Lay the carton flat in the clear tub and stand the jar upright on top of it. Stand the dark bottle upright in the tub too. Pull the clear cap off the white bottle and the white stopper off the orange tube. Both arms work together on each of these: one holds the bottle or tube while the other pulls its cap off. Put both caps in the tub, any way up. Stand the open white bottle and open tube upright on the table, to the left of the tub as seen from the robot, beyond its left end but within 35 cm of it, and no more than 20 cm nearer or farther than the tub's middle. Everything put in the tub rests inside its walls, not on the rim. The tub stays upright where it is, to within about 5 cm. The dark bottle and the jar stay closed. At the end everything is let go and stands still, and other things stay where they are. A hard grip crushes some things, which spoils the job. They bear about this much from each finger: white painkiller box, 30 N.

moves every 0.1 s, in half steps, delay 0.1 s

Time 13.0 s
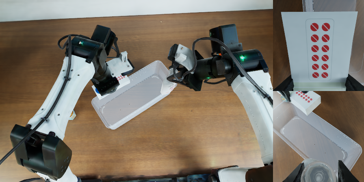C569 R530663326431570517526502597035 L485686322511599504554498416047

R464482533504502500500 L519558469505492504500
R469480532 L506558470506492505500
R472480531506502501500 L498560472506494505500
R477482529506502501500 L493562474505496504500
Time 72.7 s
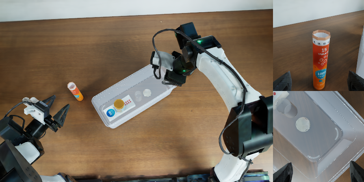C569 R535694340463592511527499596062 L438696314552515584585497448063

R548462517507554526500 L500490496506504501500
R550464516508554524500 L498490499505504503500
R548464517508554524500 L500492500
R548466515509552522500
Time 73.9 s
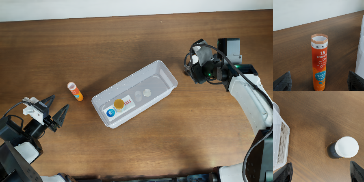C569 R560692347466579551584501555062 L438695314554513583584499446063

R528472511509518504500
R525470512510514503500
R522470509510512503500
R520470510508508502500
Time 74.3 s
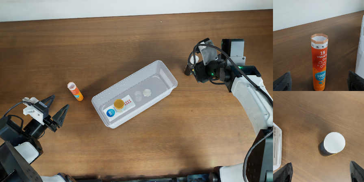C569 R563692349469579553587501550062 L438695314554513583584499446063

R520470510508508502500
R519470511508506502500
R516472512508504502500
R512472512508502502500
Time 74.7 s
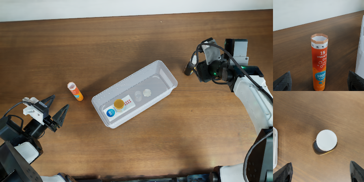C569 R566692349470579554588501547062 L438695314554513583584499446063

R505472512508502502500
R501472512508500502500
R501472512508500502500
R501472512508500502500
R501472512508500502500
R501472512508500502500
R499472511508500502500
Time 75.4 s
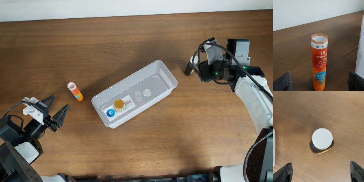C569 R566691349470578554588501547062 L438695314554513583584499446063

R498474508508500502500
R499480506506500501500
R500484504
R500490504
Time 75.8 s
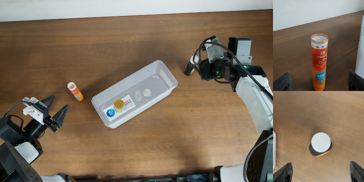C569 R566689350470577556588500547062 L438695314554513583584499446063

R499496502
hold
hold
hold
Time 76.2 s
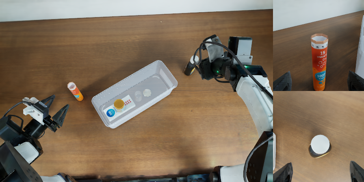C569 R566688350470576557588500547062 L438695314554513583584499446063

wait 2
R497510505
R494518513
R490530520
R488546521
R487558518491500500500
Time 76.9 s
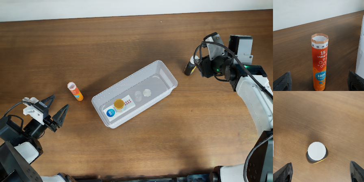C569 R566688354470574561589498546062 L438695314554513583584499446063

R486556515491500500500
R488552512492500498500
R487552509490500497500
R488550507490500497500
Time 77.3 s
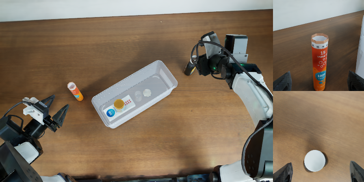C569 R565691357469573561589499546062 L438695314554513583584499446063

R490548506490502497500
R493542505490502497500
R493542505490502497500
R493540505493502496500
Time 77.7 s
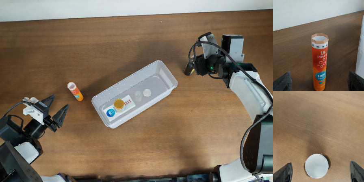C569 R564694358469574560589500547062 L438695314554513583584499446063

R492540507493502496500
R493540505491500496500
R494544504491500496500
R496538505493500496481
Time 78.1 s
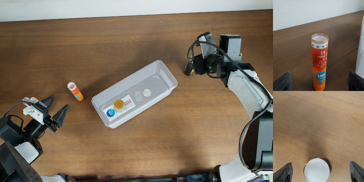C569 R563695359469574560589500547062 L438695314554513583584499446063

R495534502493500496481
R496534498491502496491
R496532498491502496500
R496532498491502496500
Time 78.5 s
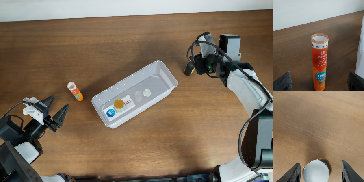C569 R563696360469573560589500547043 L438695314554513583584499446063

R496532498493500496500
R499528497493500496460
R499516497496500498460
R501510498496500498470
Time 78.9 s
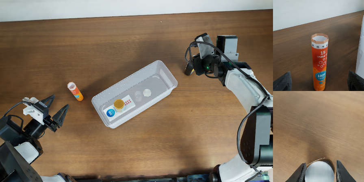C569 R562699360469575558588500547031 L438695314554513583584499446063

R501510498496500498470
R501508498498500499470
R502508496
R502508496
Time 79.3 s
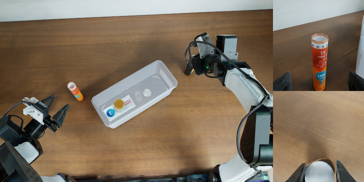C569 R562699360469575558588500547031 L438695314554513583584499446063

R502508496
R502508496
R502508496
R502508496
R502508496
R502508496
R502508496
R500508496
R502508496
R500508496
R500508496
R500496496
R501482494
R501456494498496499490
R501428498500492500490
R497390501504480500490
R490356506513466502490
R488360525524470505490
